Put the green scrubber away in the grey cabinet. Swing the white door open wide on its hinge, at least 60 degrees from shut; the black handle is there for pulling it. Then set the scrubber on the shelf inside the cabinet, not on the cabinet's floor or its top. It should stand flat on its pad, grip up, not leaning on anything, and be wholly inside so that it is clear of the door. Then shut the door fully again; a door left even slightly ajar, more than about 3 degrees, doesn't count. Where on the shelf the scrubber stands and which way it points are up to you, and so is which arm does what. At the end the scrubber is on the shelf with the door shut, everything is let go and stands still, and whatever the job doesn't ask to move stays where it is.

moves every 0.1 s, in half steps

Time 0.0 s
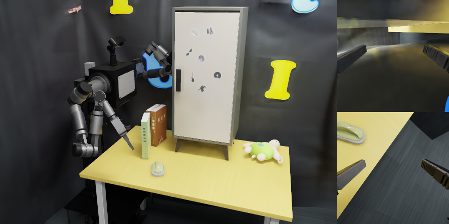C520 R455681612551584484524468408092e405674592 L536622797575562475443578524092e505609765

Re497500499
R496502495e490500497
R497504492500500500500e483502495
R499504492e472504493
R498504490500498500500e469500490
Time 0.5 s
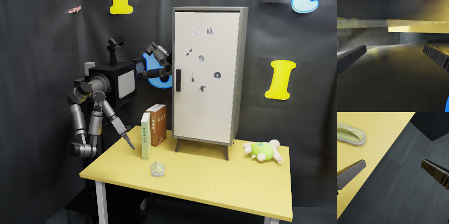C520 R456681612553583485525468409092e402674591 L536622797575562475443578524092e505609765

R498504490499496498500e460502489
R496506489499496498500e455500488
R498504488499496498500e450498486
R498504488499496498500e448494485
R498502488499494496500e441492483
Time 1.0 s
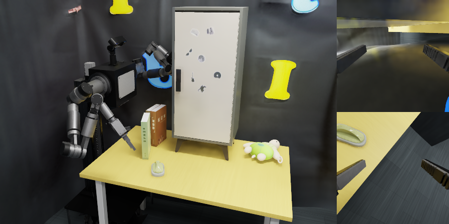C520 R456682611557581488528467410092e390674587 L536622797575562475443578524092e505609765

R497502486499494496500e434488483
R497500486499494496500e434482481
R498498488499492496500e432476482
R498494488498492494500e428472483
R498492488496490495500e428466483
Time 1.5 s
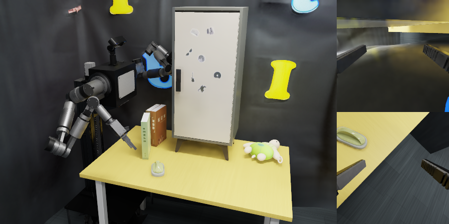C520 R457680610563578493534465413092e372668583 L536622797575562475443578524092e505609765

R498492490496490495500e427458481
R502486493497490492500e426450484
R502482495495488493500e428444483
R503480497495486493500e434436483
R505476502495484491500e438430486
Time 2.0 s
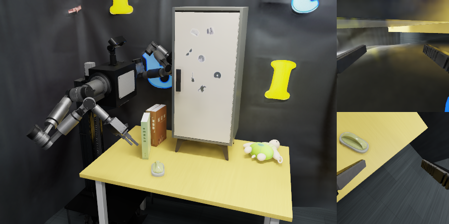C520 R459675611570572500541460418092e355654578 L536622797575562475443578524092e505609765

R509472507495484491500e446424485
R510470511497484491500e456416484
R515466518497482491500e461410486
R518464526497480491500e477404483
R521460529496480489500e483402487
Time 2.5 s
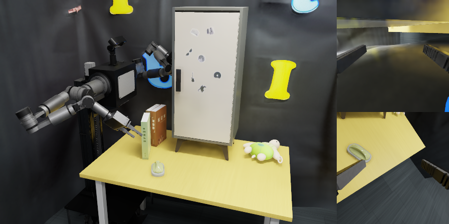C520 R463665617576564512550454427092e345632575 L536622797575562475443578524092e505609765

R524462536498480488500e496402489
R526460544498478488500e507402489
R527462552500476489500e521400488
R530462559502476489500e532402488
R532460565504478488500e543408491
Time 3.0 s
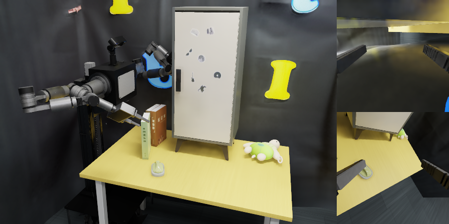C520 R471653632579553530558449436092e349607572 L536622797575562475443578524092e505609765

R532458571506478487500e555414493
R532462576508478487500e564422494
R533462580510478486500e575428496
R532462582512478487500e582438498
R530464583514480486500e589448500
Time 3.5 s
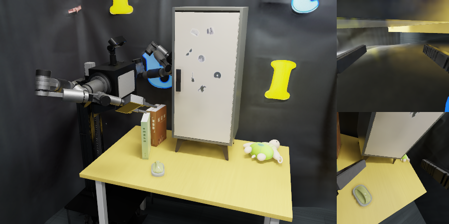C520 R479640653578537551562447443092e368589571 L536622797575562475443578524092e505609765

R530464583516482486500e595456504
R533462580521486488500e602472506
R527462580521484486500e601480508
R524468579521486488500e604490511
R522468573524490489500e605500515
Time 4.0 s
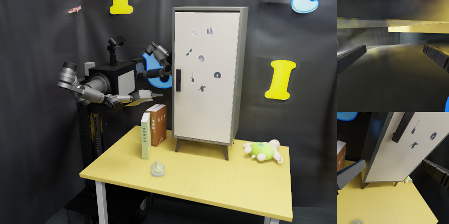C520 R487629673574515565563452439092e393582573 L536622797575562475443578524092e505609765

R522470568524492491500e602508518
R520474563524494491500e601518521
R520474555525498493500e596526525
R519478548525500493500e590532525
R517480543526500495500e587538528
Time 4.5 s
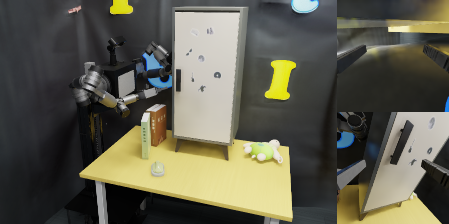C520 R494620686574492567561464429092e418588578 L536622797575562475443578524092e505609765

R517484536525502498500e579540531
R517488530522506496500e574544533
R514492527523506498500e570548534
R514492521523506500500e559548534
R512498517522508501500e555548534
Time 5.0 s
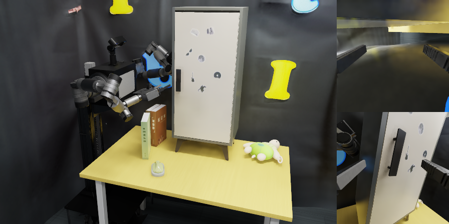C520 R499617691578477558555480419092e435599586 L536622797575562475443578524092e505609765

R513500512517508500500e548546534
R510502511515508501500e541544532
R509504507516508503500e537544531
R507506508514508503500e532540529
R505506507511508502500e527536528
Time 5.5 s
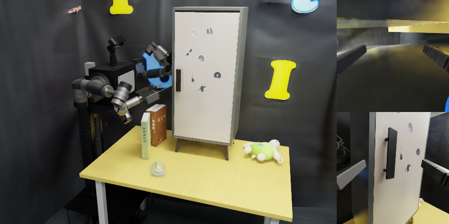C520 R502617692583470546547494412092e445609594 L536622797575562475443578524092e505609765

R504506505510506503500e521530524
R504506505507504502500e516524520
R502506506507504502500e512520517
R499504504e511516513
R498502505e505510507
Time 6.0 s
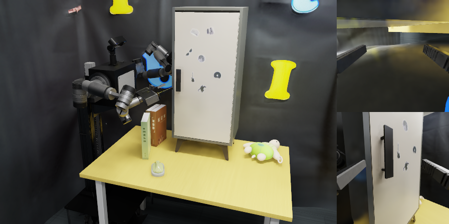C520 R503619692586469541543500410092e448614598 L536622797575562475443578524092e505609765

R498502507e504506505
R498500507
R498500507
R498500507
R497500503
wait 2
R510496509500502500460
R518492515500502500460
R519492517500502500460
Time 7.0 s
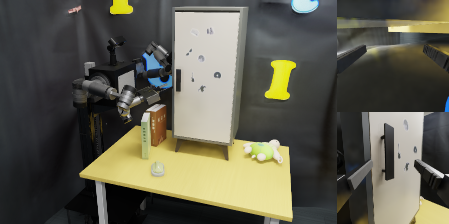C520 R505618694586469540542500409062e450615600 L536622797575562475443578524092e505609765

R519494517500502500469
R517492517500502500482
R519492517500502500493
R519492519
R517492517
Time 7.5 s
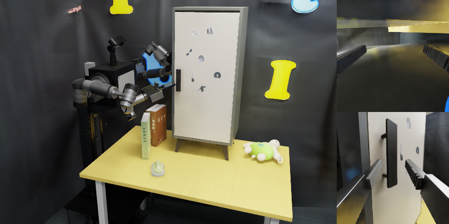C520 R510616699587469539541500409039e453614605 L536622797575562475443578524092e505609765

R517490513
R523490511500502500500
R523492511
R523492511
R523492511500502500500
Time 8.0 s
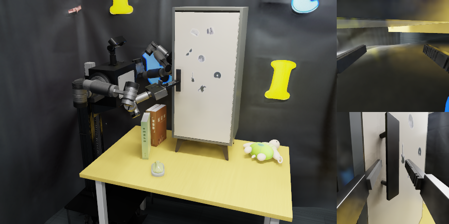C520 R517613701587469538539500408039e454612608 L536622797575562475443578524092e505609765

R519494510
R519494510
R520492510
R511496507500500500483
R501500504500500500483
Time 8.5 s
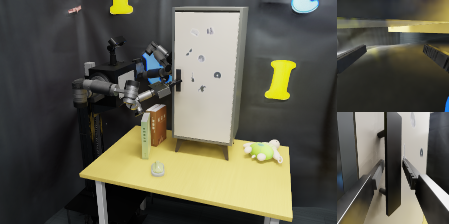C520 R521612704588469537539500408027e455611609 L536622797575562475443578524092e505609765

R497500492501500502492
R496500484
R496500478499498503500
R497500474
R498500471
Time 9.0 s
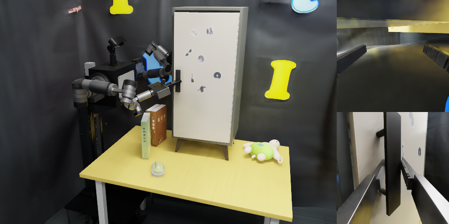C520 R520612699588471538540500408023e452609605 L536622797575562475443578524092e505609765

R496500472499498503500
R497500480
R499500479
R499500475499498503500
R500500470
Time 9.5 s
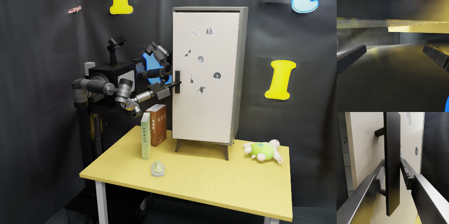C520 R520612693588473540542500409023e447606598 L536622797575562475443578524092e505609765

R500498470498498501500
R501500472499498503500
R500500470
R498500471501498502500
R500500483
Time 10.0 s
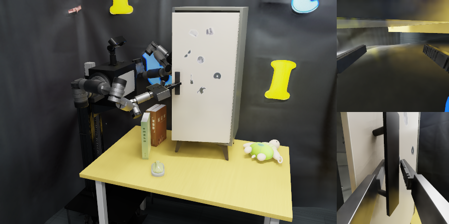C520 R519612686587475542543501410023e440603590 L536622797575562475443578524092e505609765

R502498482498498501500
R502500476
R502500471499498503500
R502500471
R502500471498498501500
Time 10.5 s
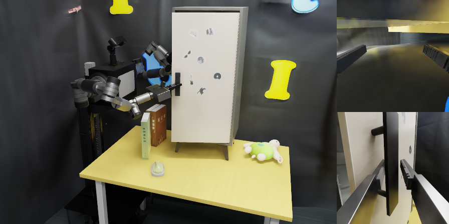C520 R520612680586477544546501411023e434601585 L536622797575562475443578524092e505609765

R502500471
R502500471499498503500
R502500482
R504500482
R506500476499498503500
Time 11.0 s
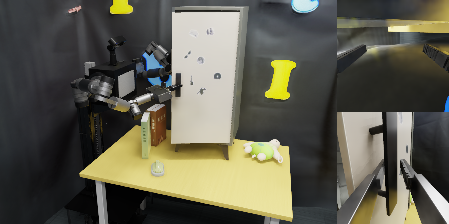C520 R521612674586478546547501412023e427599580 L536622797575562475443578524092e505609765

R505500473
R505500473498498501500
R505500473499498503500
R505500473
R507500472498498501500
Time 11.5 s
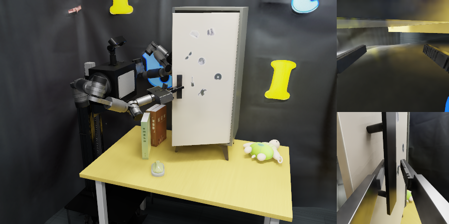C520 R522612666586481548549501413023e420598576 L536622797575562475443578524092e505609765

R503500484
R505500483498500501500
R509500478499498503500
R508500474
R508500474499498503500
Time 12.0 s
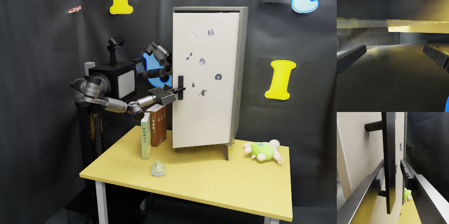C520 R524612660585483549550501414023e415597573 L536622797575562475443578524092e505609765

R509500473
R509500473496498501500
R508502476
R509500478498498501500
R510500475499498503500
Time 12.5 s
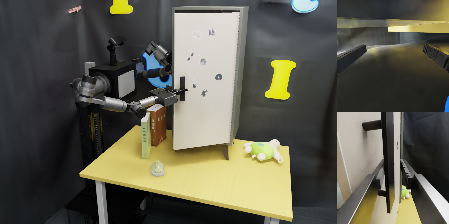C520 R527612654584485551552501415023e411596572 L536622797575562475443578524092e505609765

R512500474497498503500
R513500476
R511500477498498501500
R511502477498496501500
R512500479496496501500
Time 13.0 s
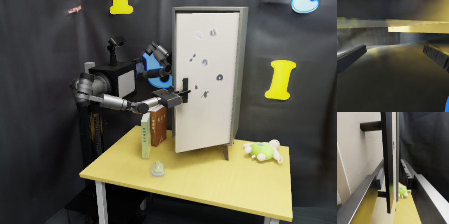C520 R530612647584487553554501416023e409593572 L536622797575562475443578524092e505609765

R513500478
R513500478498498501500
R513500478499498503500
R514500480
R514500480496498501500
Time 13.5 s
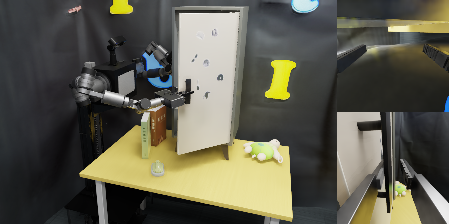C520 R534612641583489555555501417023e411588575 L536622797575562475443578524092e505609765

R516502479497496503500
R514500480
R515500482
R517502481499498503500
R517502481
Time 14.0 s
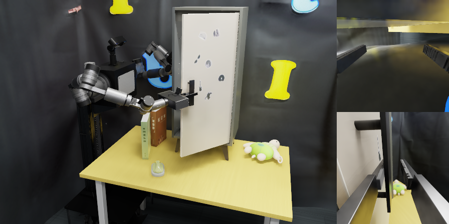C520 R539612635582492557557501418023e414585577 L536622797575562475443578524092e505609765

R517500481498496501500
R519502481497496503500
R517502483
R517500483
R517500483498496501500
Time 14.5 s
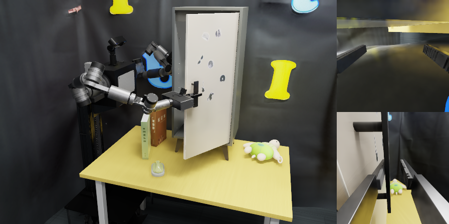C520 R544611629581494559559501419023e418583580 L536622797575562475443578524092e505609765

R519502482
R520502484497498503500
R520504484
R520502484499498503500
R520502484499496503500
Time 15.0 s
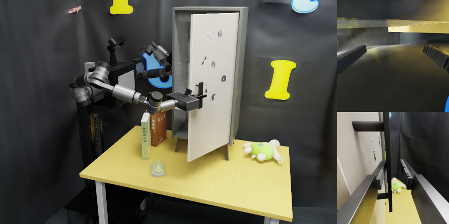C520 R549611624580496561561501420023e424583584 L536622797575562475443578524092e505609765

R520502484
R520502484498498501500
R521504486497498503500
R522502486
R514502493499498503500
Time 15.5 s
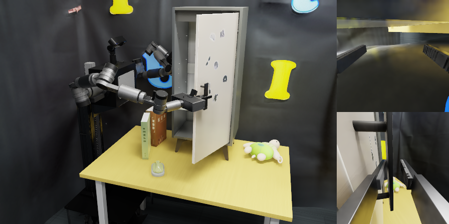C520 R555611620579499562562500421023e430585587 L536622797575562475443578524092e505609765

R512504493
R514502493498498501500
R509502495498498501508
R501502502500498500508
hold
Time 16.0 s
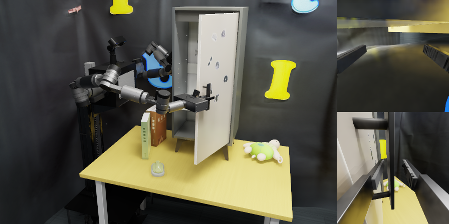C520 R557612619578500563563500422031e433587589 L536622797575562475443578524092e505609765

hold
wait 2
R491500493
R481500483
R478502480
R479500482
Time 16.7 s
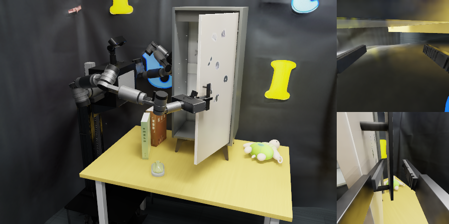C520 R554612616578500563563500422031e430586587 L536622797575562475443578524092e505609765

R479500482
R484500486
R484500486
R479500484
R477500483
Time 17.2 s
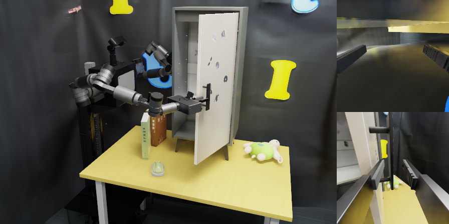C520 R548612612578500563563500422031e426585584 L536622797575562475443578524092e505609765

R477498483
R479498482
R479500482
R482500485
R478500493500502500522
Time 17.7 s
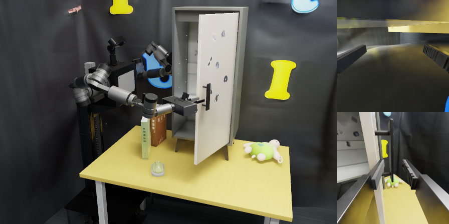C520 R542612608578500563563500422036e421584582 L536622797575562475443578524092e505609765

R474500499500502500522
R474498499500502500512
R478498497
R478498499
R483500500
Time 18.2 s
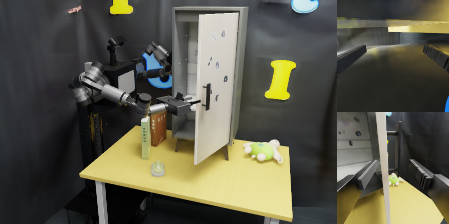C520 R536612608578500562562500422052e415581579 L536622797575562475443578524092e505609765

R488500502
R488500507
R488498507500502500500
R489498506
R491498505
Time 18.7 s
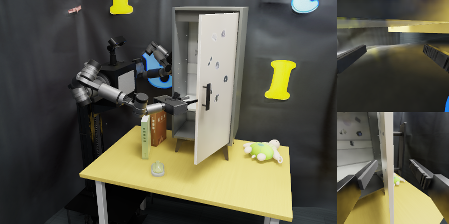C520 R533612609579500561561500421052e411580579 L536622797575562475443578524092e505609765

R491500505
R491500505
R492500503
R494500502
R495500504
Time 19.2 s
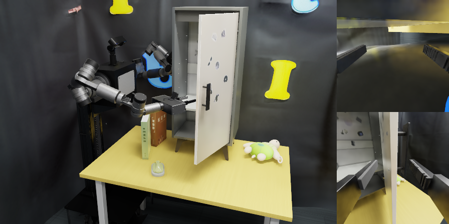C520 R531612611579500561561500421052e409579578 L536622797575562475443578524092e505609765

R495500504500502500500
R494500502
R496498501
R496498501
R496500501
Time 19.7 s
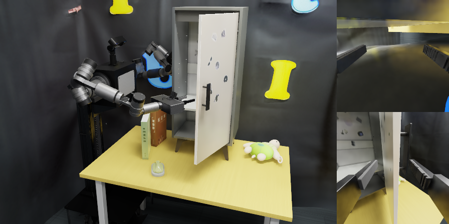C520 R530612611579500561561500421052e407578578 L536622797575562475443578524092e505609765

R496500501
R497500503
R497500503
R496500501
R496500501
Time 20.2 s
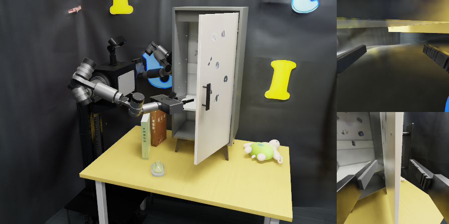C520 R529612612579500561561500421052e407578578 L536622797575562475443578524092e505609765

R494500502
R494498502
hold
hold
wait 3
R501518504496498501500e509504501
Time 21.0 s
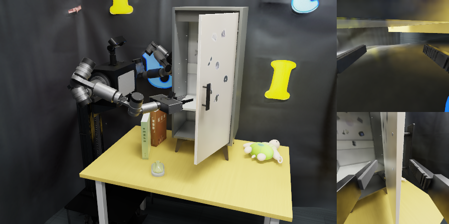C520 R528612612579500561561500421052e408578578 L536622797575562475443578524092e505609765

R505568515485492505500e536512506
R504632528472480510500e571526515
R489688546463466515500e600546524
R467730561459454521500e614568533
R435748574459442523500e620590544
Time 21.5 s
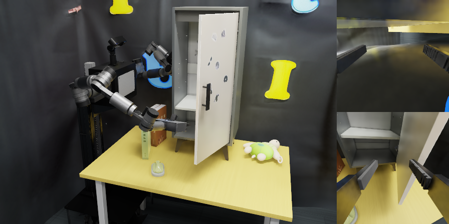C520 R523657623557530577582487444052e428590584 L536622797575562475443578524092e505609765

R404750581464434524500e615610554
R382728581472430523500e598620560
R374694575480432522500e578620563
R381652564488442519500e556604561
R402604548492454513500e535580549
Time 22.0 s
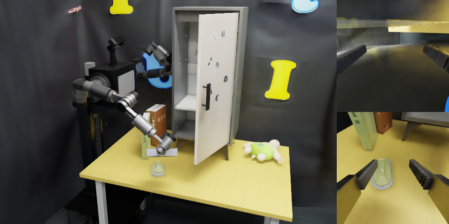C520 R494709642499553585600498502052e450617598 L536622797575562475443578524092e505609765

R440558528497472510500e517548530
R479522512499490504500e507520512
R494504502
R498500501
hold
